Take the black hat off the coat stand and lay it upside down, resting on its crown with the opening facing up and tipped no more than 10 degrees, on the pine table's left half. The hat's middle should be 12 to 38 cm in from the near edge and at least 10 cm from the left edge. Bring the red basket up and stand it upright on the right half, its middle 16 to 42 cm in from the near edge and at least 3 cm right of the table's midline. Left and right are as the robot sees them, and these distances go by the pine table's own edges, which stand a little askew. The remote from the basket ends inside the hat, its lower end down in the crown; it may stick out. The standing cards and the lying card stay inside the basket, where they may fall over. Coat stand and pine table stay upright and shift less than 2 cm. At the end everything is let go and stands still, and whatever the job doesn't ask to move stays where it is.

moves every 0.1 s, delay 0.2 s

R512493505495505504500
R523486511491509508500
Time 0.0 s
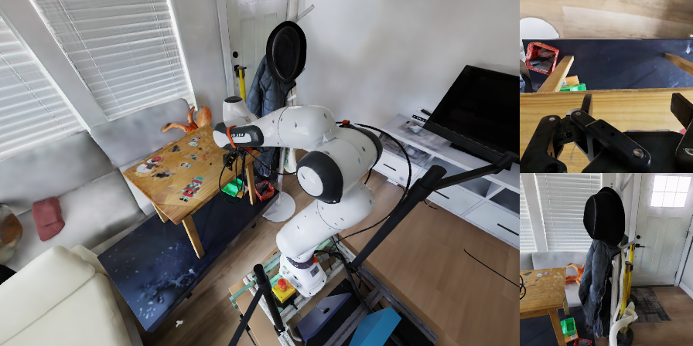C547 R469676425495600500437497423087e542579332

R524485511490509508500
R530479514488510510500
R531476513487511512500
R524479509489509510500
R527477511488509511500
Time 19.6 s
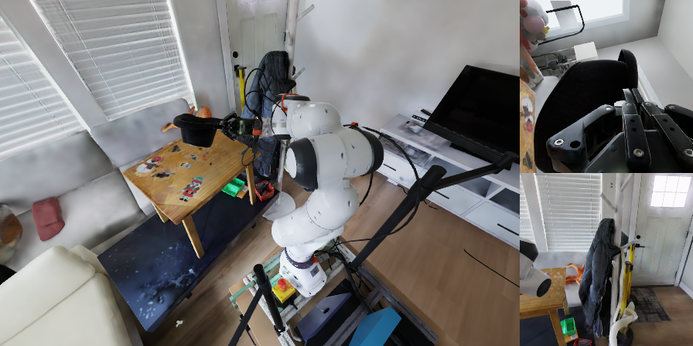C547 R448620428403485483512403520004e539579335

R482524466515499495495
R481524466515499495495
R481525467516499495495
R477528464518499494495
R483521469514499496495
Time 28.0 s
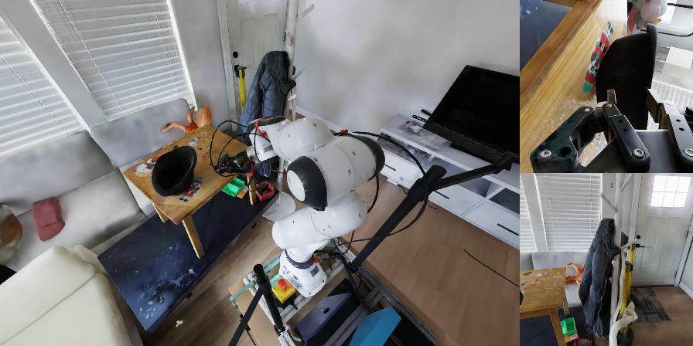C547 R447672415410542491461411475039e538579326

R537501522498507486500
R541502527497508484500
R533501521498506488500
R534501522498506487500
R536502523498507486500
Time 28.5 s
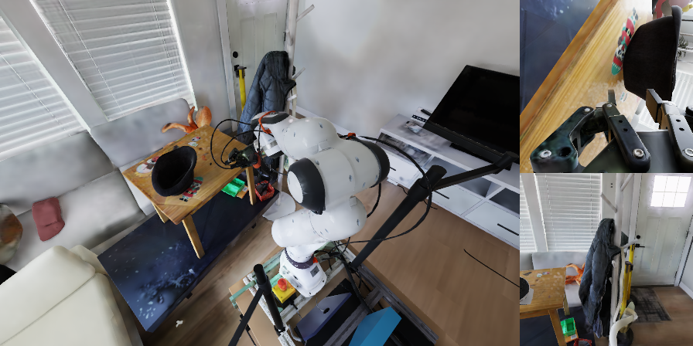C547 R459673424417555497446418482039e538580323

R541503527497508484500
R533502521498506488500
R534503522497506487500
R537506524496507486500
R542508528496508484500
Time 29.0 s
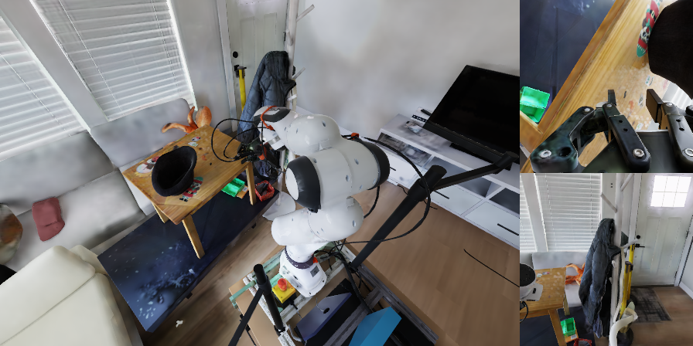C547 R471672432426567502433426490039e538580324

R532507522497506488500
R532511522496506488500
R535515523495507487500
R539518525494508485500
R541522525494509484500
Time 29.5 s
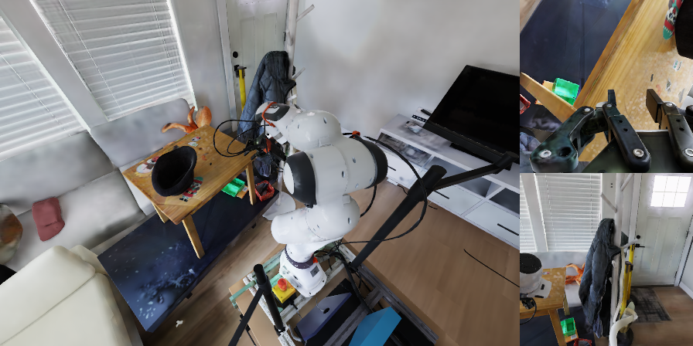C547 R483673440437577505422437500039e537579326

R542525525493510484500
R540527523493510485500
R538530520493510485500
R538533518493511486500
R537535516492511486500
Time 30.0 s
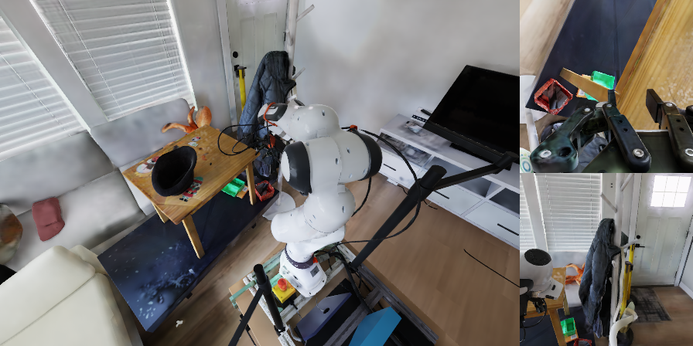C547 R498680448452588506414452515039e536579333

R536538513492511486500
R535540512492511487500
R534542511492511487500
R526533508494508491500
R524533508494508491500
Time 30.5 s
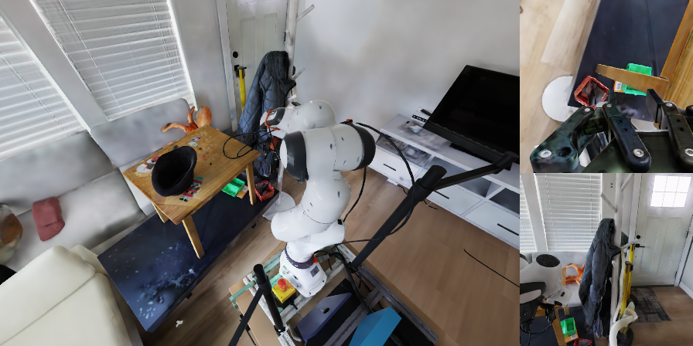C547 R511692452468595503411468532039e537579342

R525535508494508491500
R529539508493509490500
R523533506494507492500
R522536508494507493500
R521539510494508494500
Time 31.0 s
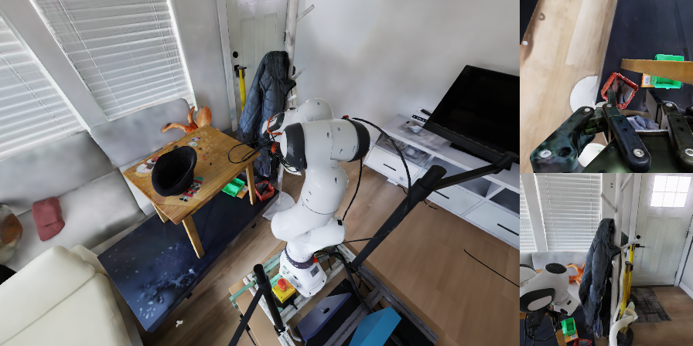C547 R520704455478598499413481545039e538581352

R523544512493509494500
R519536510494507495500
R518539512495507496500
R516541514495507497500
R516546515494508497500
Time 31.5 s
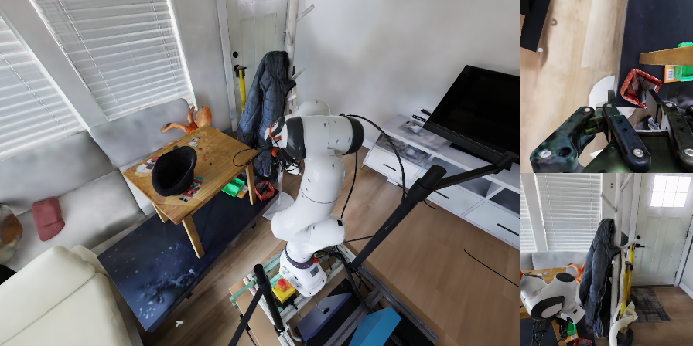C547 R526717458483598495418489555039e540585364

R513538512495506497500
R511541514496506498500
R508542516496506499500
R507546518496506500500
R506538515496505500500
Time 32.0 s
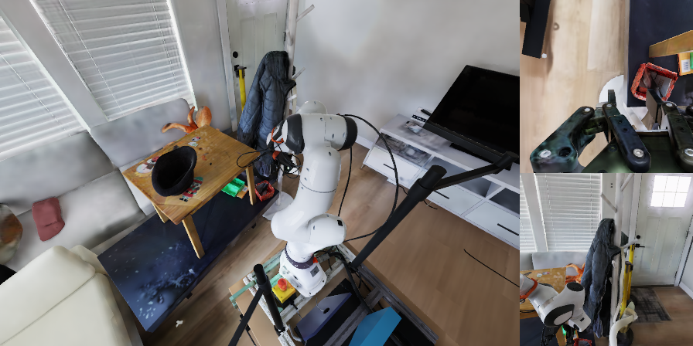C547 R530730462484598491424494564039e542591376

R504541516496505501500
R502543517496506502500
R501547519496507503500
R500539515497505502500
R500541516497505503500
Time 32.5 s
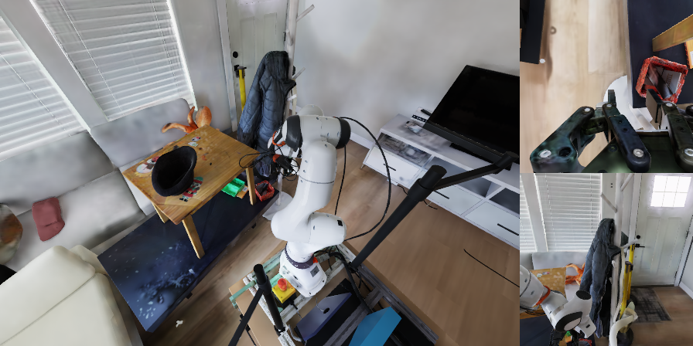C547 R531743468483598489429496570039e543599388

R499543517497506503500
R498547518497507503500
R499539515497506503500
R497542514497506503500
R496544515497506503500
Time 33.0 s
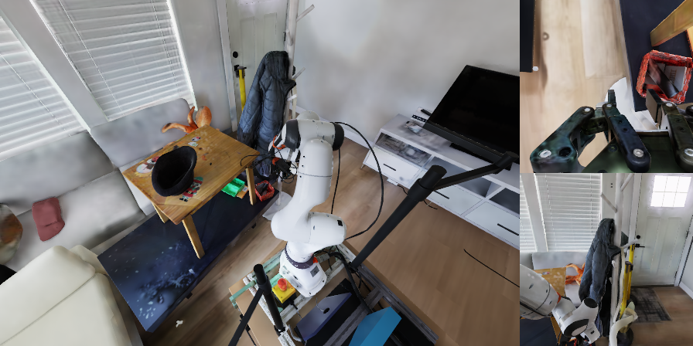C547 R531757473479597487434496575039e545610398

R495548516497507503500
R496540513498505503500
R494542513498505503500
R491544513498505503500
R489546514497506503500
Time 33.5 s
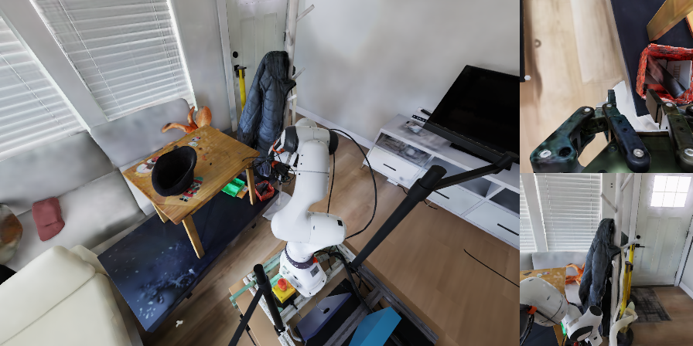C547 R530771478475596486440497580039e545623406

R489540511498505502500
R489537510498504502500
R490532509498503502500
R491528508498503502500
R492525506498503502500
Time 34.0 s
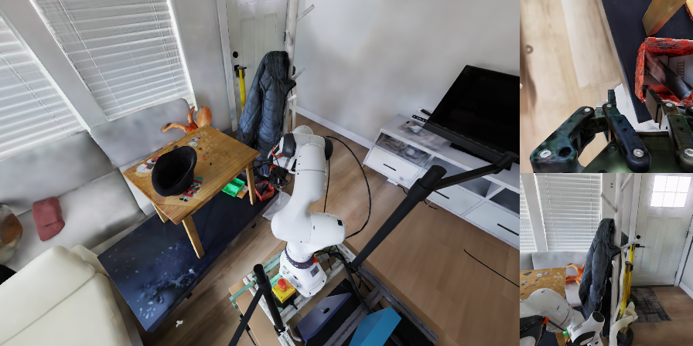C547 R527784482473595485445497584039e545635411

R492522504498502502500
R493518502498502502500
R493516501498502502500
R494514500498502502500
R494513499498501502500
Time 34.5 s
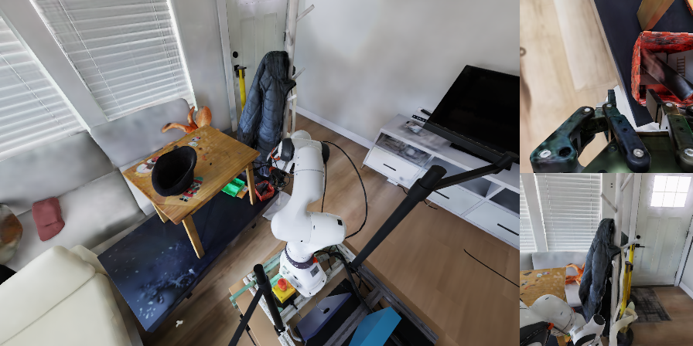C547 R526791485472595486448497585039e545643414

R494513499498501502500
R494511498498501502500
R495508497498501502500
R495506496498500502500
R496504496498500502500
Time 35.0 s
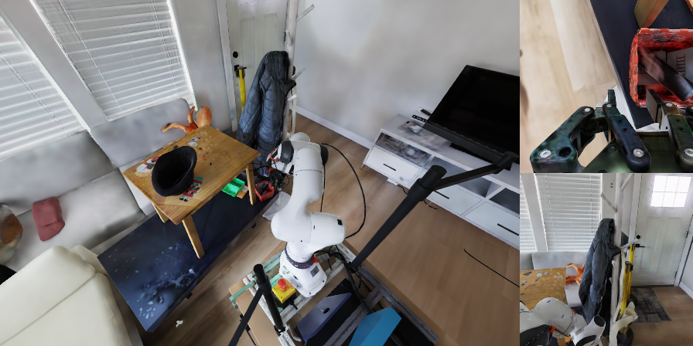C547 R525795486471595486449497586039e544646414

R496503495498500502500
R496503495497500502500
R497503495497500502500
R498502497
R499501498
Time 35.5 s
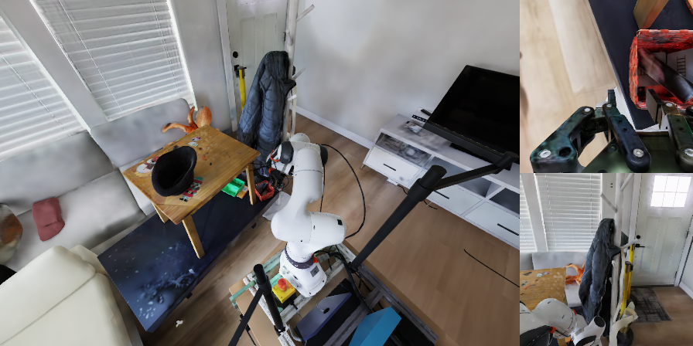C547 R524795485470594485450497586039e544647415

hold
hold
hold
hold
R494512502
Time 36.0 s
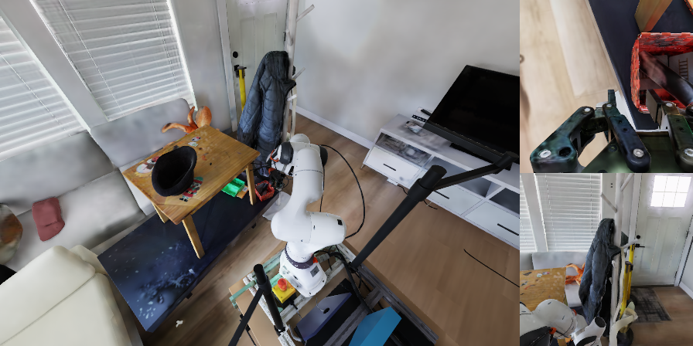C547 R523796485469594484450498586039e544649415

R488526505501499500500
R485530506
R483539506
R483540507
R486535508
R488532508
R491527507
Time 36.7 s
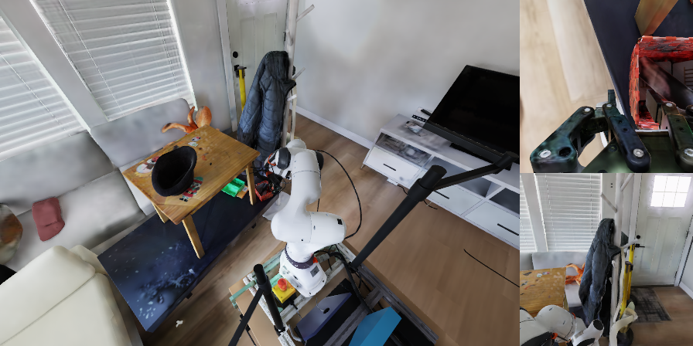C547 R518806485468593483448498585039e542658416

R493523506
R495516506
R496514505
R496512504
R496512503
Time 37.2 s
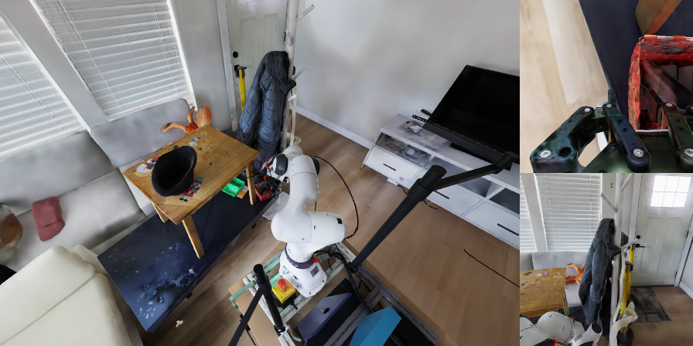C547 R515814485468593483448498585039e540667415

R496512503
R496512502
R497510503
R497507503501501498482
R498505503501501498482
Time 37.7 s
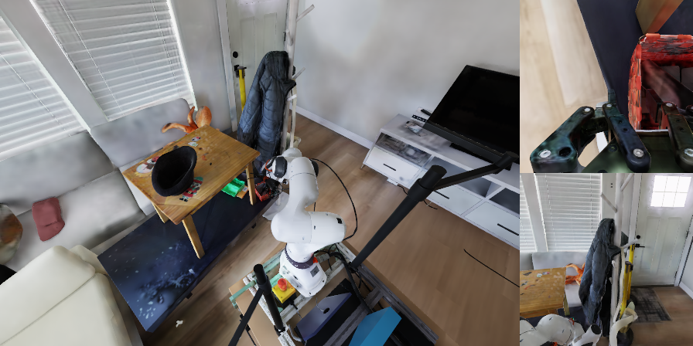C547 R514818485468593483448498585039e539671415

R499504503501501498480
R499503503501501498490
R500503502501501498491
R500503502
R501503501501500498495
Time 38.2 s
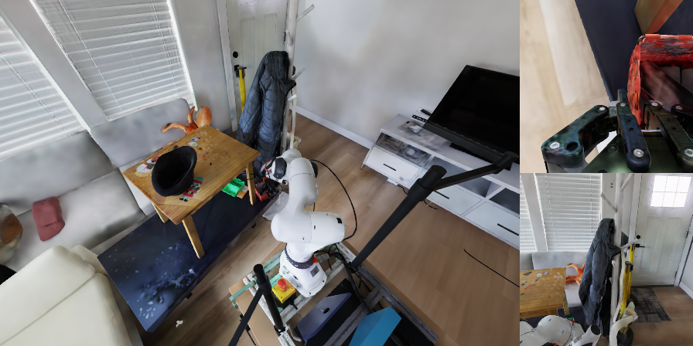C547 R513819485468593483448498585015e539672415

R502503501
R503503501501500499495
R503502501
R502501500500500500494
hold
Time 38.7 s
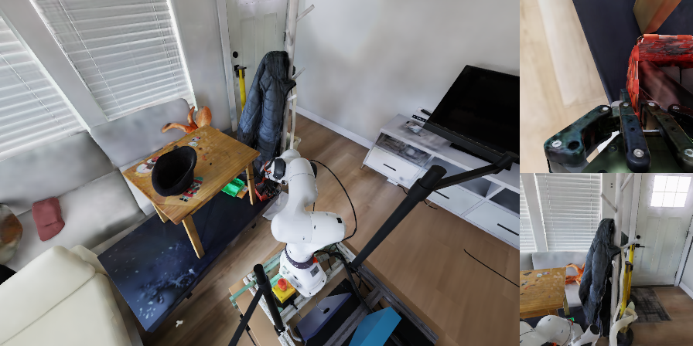C547 R513820486469594484449498586008e538673415

R501501500500500500493
R501501500500500500494
R501501500500500500494
hold
hold
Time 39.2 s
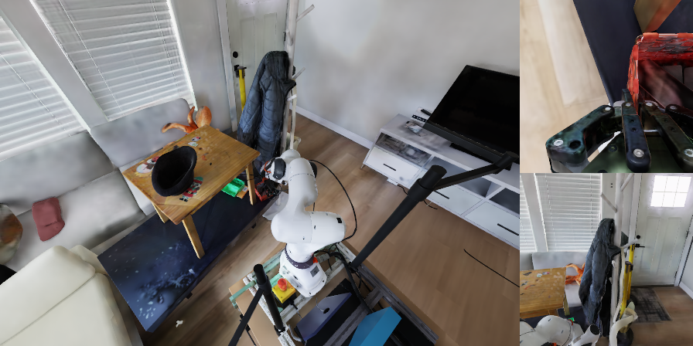C547 R513820486469594484449498586006e538672415

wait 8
R504488498
R509475496
R518459489
R525444481498499500494
R530431471497498500494
R533423464497498500494
R522436466498497501494
R522436462498497501494
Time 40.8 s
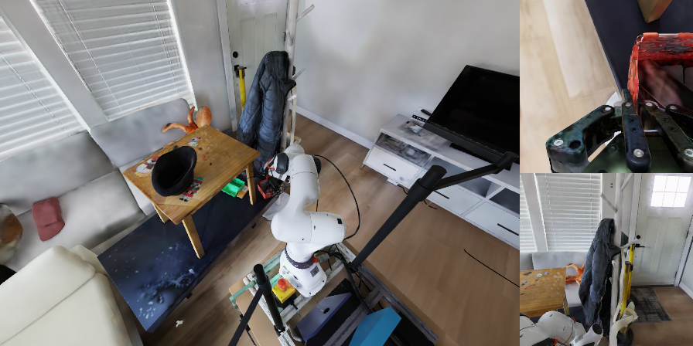C547 R522811485471594485450498587006e542663415

R523435459498497501494
R527431456498498501494
R520442463
R521439462498498501494
R522436460498498501494
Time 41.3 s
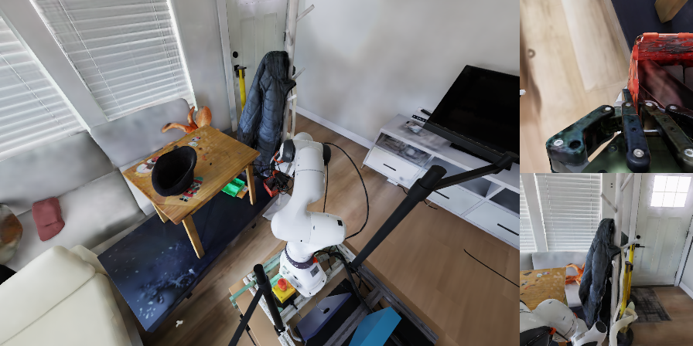C547 R533794478472594483450501587006e547643413

R526431457498497501494
R517442462498497502494
R507455468498497503494
R497469474498497503494
R492479479498497503494
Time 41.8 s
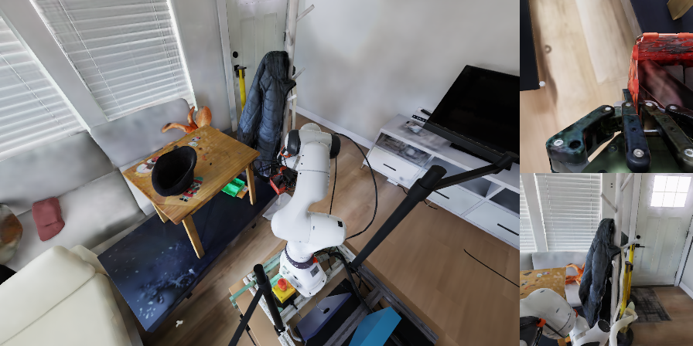C547 R544779471474595483450502587006e550627408

R491483482498497503494
R491484484499497503494
R492484487499498503494
R493486491
R495490495
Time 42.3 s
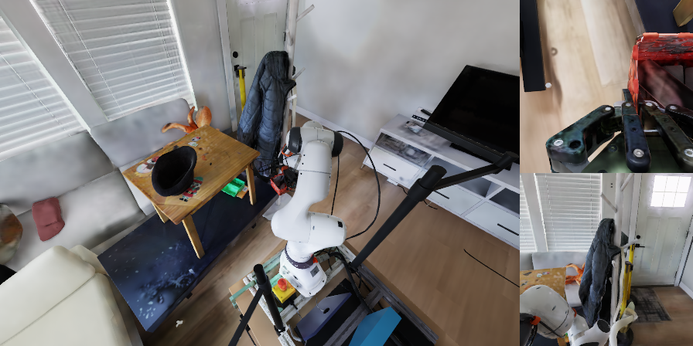C547 R545776467473594481449503586006e550623406

R497495499
hold
R500503502
R500504502
R501504502
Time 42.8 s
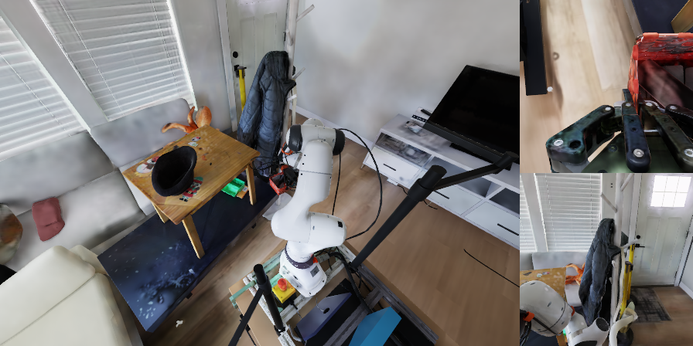C547 R543771465472594480448502585006e550619403

R501504502
R501504502
R501504502
R501504503
R501503503
R501503504
R501502504
R501501504
R501501503
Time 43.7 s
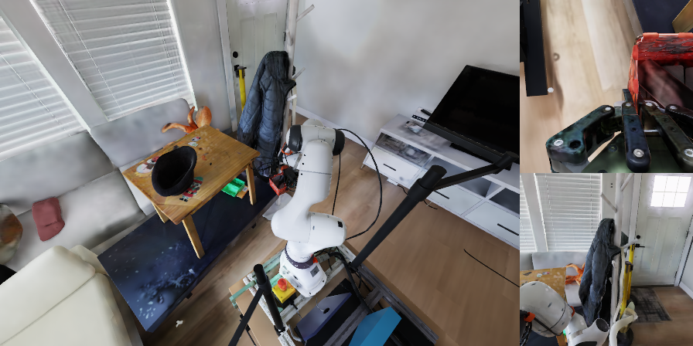C547 R543772464471594480448503585006e550619404

hold
hold
hold
hold
R498476495
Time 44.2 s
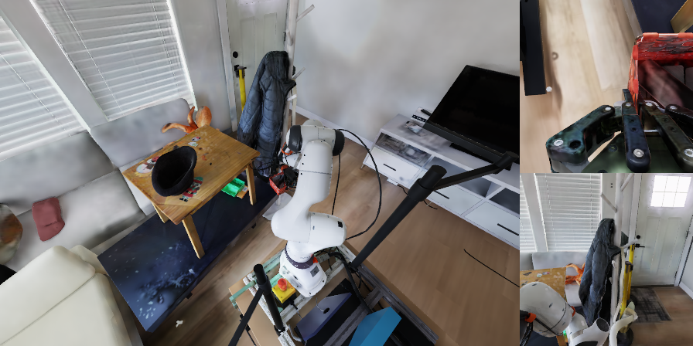C547 R543773466471594480448502586006e550619403

R496453492500498500494
R494430487
R492413481500497500494
R494429479
R494429474499497498494
R494430471498497497494
R494425470498497497494
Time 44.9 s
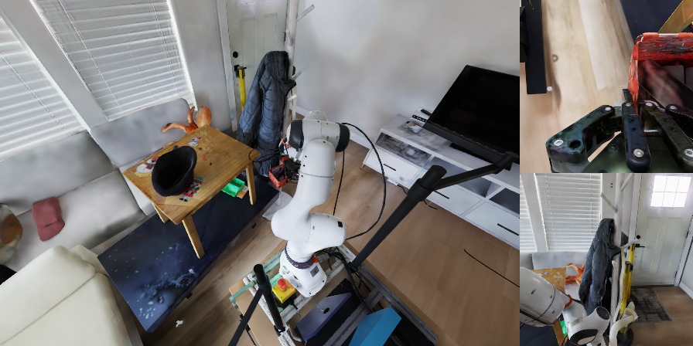C547 R541753467470594482446499584006e549608395

R494418471498497497494
R495414470498497496494
R496413470498498496494
R497414470499498495494
R497416470499498496494
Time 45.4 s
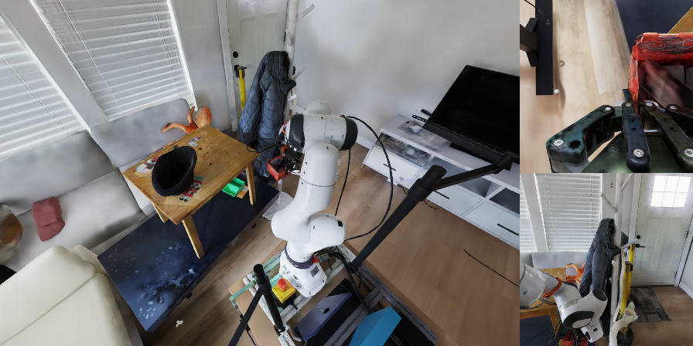C547 R538727462469593480442499582006e545594381

R497418471499498496494
R497420471499498496494
R492422474499498495494
R487423477499498495494
R472430484499498495494
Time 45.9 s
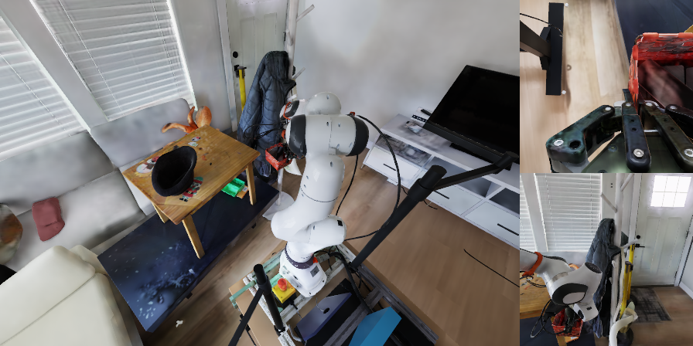C547 R535696456470593478439499579006e543584363

R460438489499498495494
R454458494499498495494
R453474498499498495494
R454486501498499496494
R469493501498500497494
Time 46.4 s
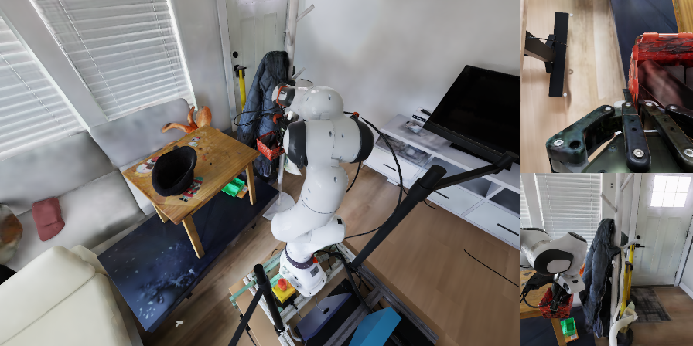C547 R522673452472593478435499576006e540581352

R468497504498501497494
R465499506498501498494
R458501508
R464501508
R462501510499501498494
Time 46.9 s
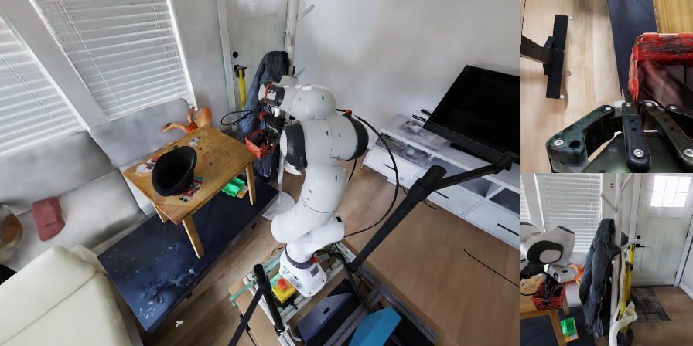C547 R508671453475594476432500574006e537581353

R460501512
R455501513500501499494
R462501512
R461502513
R459502514500502499494
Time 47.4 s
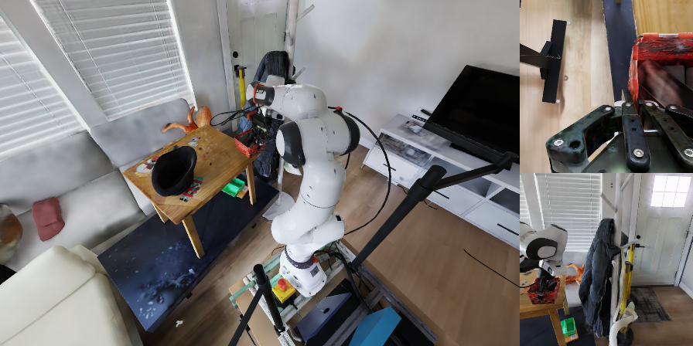C547 R493671454476594474430501572005e535583358

R453502515500501499494
R461502513
R459503514
R458503514501502498494
R453503515
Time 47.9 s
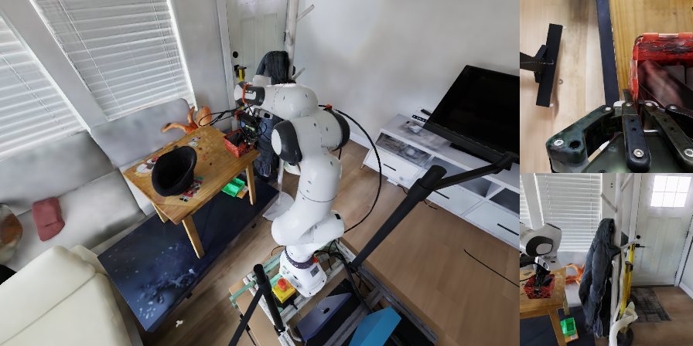C547 R479672457476593473429502570005e532585364

R462502514
R461503514501501498494
R460503515
R455504516501501498494
R464504514501501497494
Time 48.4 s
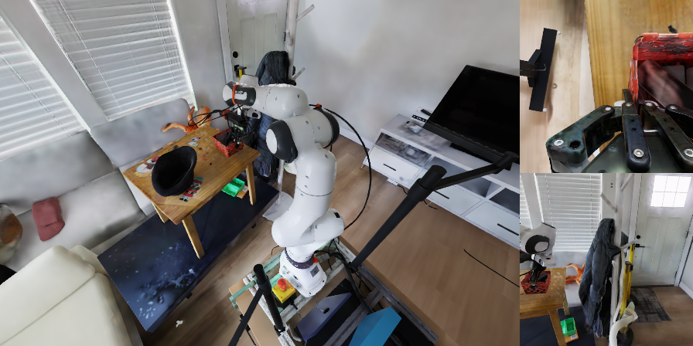C547 R464672459476593473428501569005e528588370

R465512514501501497494
R470518514501501496494
R472522513502501496494
R475522513502501496494
R483521511502502497494
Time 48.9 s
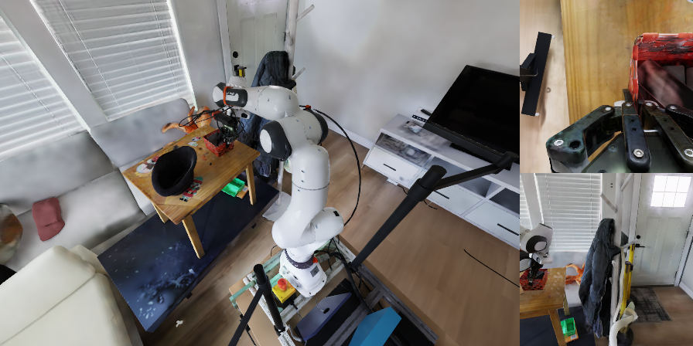C547 R451675461475593472426501568005e523593376

R490519510502502497494
R496517509503503497494
R498514508503503497494
R499512506503502497494
R500512504503502497494
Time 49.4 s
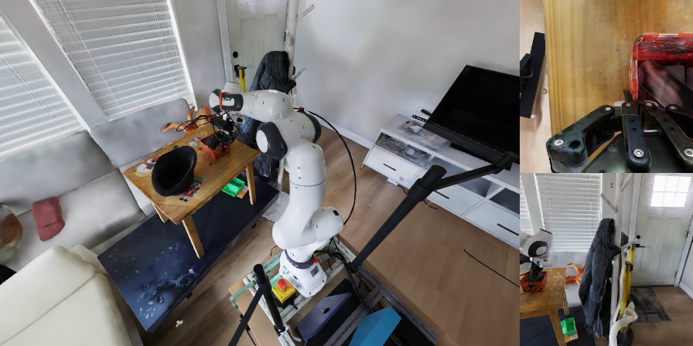C547 R446682463475593471426502567005e520596381

R500513503503502496494
R501514502503502496494
R501512502502501496494
R501509501502501497494
R501506502503502497494
